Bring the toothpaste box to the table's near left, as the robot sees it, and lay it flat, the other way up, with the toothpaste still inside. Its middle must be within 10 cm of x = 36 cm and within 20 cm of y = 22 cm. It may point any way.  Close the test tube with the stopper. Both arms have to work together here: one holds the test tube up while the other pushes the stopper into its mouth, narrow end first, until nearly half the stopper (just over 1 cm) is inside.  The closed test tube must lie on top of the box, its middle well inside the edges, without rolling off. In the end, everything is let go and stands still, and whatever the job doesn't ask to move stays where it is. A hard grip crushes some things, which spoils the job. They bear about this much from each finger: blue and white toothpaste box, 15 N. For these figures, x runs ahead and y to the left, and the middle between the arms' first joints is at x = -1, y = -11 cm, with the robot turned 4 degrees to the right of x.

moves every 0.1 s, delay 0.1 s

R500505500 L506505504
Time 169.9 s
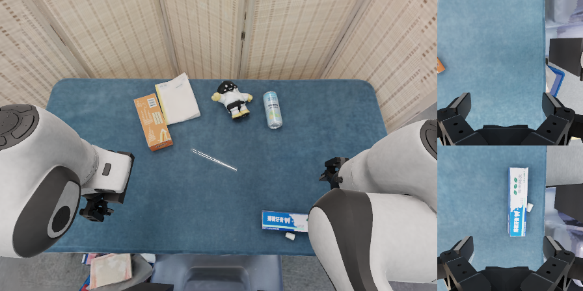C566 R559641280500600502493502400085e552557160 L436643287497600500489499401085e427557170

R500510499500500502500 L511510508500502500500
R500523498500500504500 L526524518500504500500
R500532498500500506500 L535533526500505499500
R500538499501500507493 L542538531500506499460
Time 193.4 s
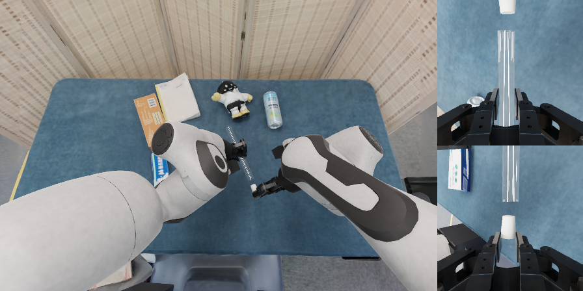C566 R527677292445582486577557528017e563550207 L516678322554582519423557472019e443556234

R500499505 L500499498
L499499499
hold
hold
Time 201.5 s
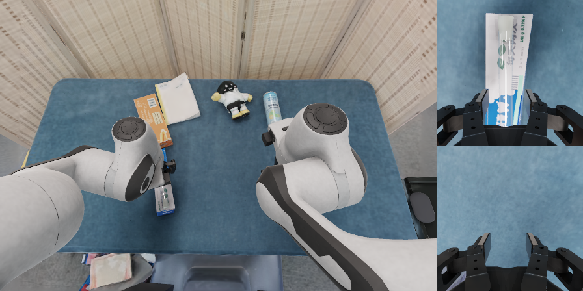C566 R542669302500600500594500533043e563550200 L448694311496600496404495473044e433553229

L501459498
L501478498
L501492498
L501502499
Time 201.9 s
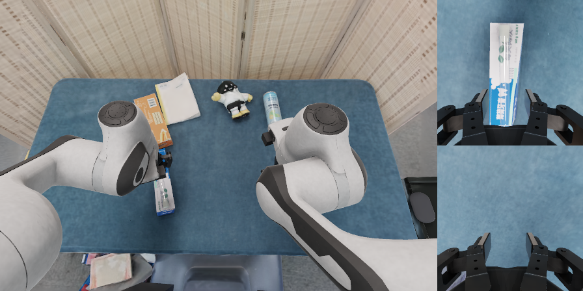C566 R542669302500600500594500533043e563550200 L448680311496600496404495473044e433550217

hold
hold
hold
hold
hold
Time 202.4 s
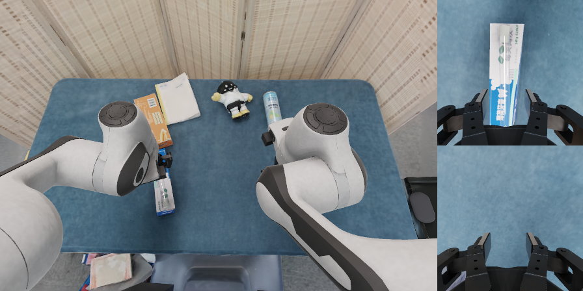C566 R542669302500600500594500533043e563550200 L448680310496600496404495473044e433550217

hold
hold
hold
hold
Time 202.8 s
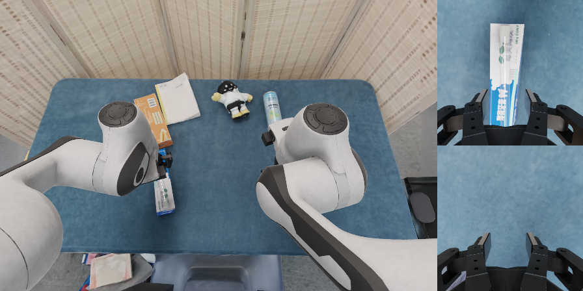C566 R542669302500600500594500533043e563550200 L448680310496600496404495473044e433550217

hold
hold
hold
hold
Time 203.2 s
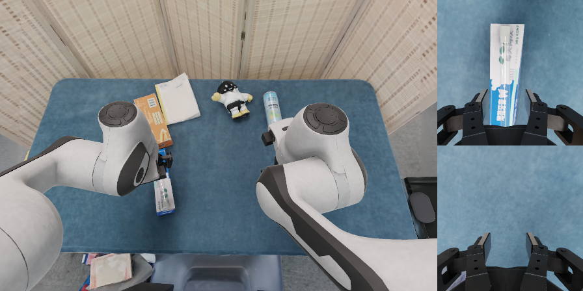C566 R542669302500600500594500533043e563550200 L448681310496600496404495473044e433550217

hold
hold
hold
hold
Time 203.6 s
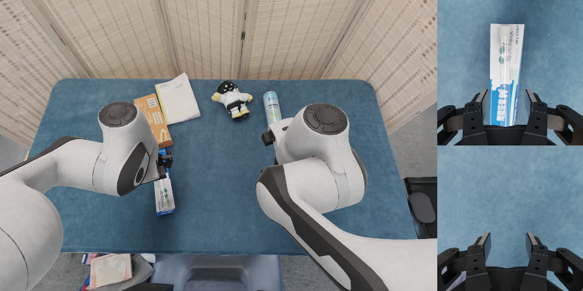C566 R542669302500600500594500533043e563550200 L448681310496600496404495473044e433550217

done
